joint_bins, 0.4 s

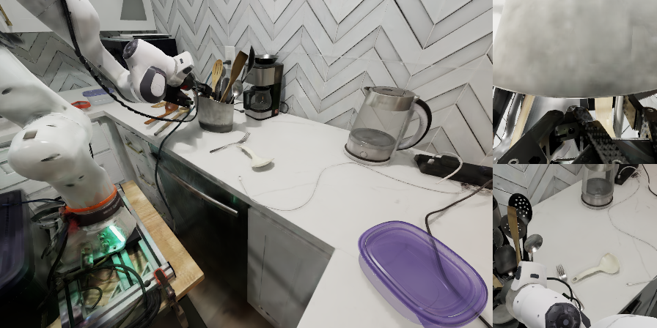R joints -17 -19 41 -161 10 202 7, 524 174 158, 81 14 -57, -17 98 0, 38. Camera 42 -592 411, 55 60 -58, 73 -68 0

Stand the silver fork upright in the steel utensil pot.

129 129 127 128 129 129 127 113
